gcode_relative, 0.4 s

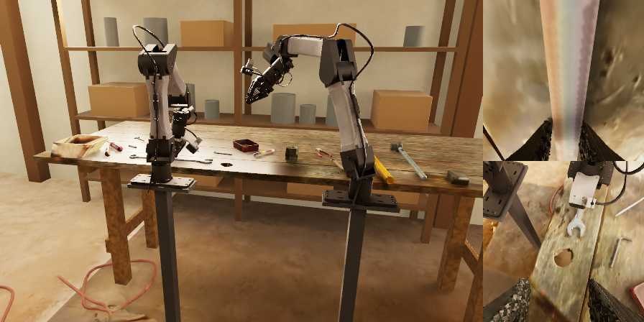R 259 73 248, -20 67 -71, 96 27 -1, 43. L 246 380 14, -1 25 -97, -100 -1 1, 23. Camera -982 -178 435, 93 21 -32, 22 -98 0

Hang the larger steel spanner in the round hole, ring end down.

T1 G91 G1 X0.0 Y0.0 Z0.0 A0.0 B0.0 C0.0 S42.1
T2 G91 G1 X-0.1 Y0.7 Z25.9 A-1.8 B-0.3 C1.6 S0.0
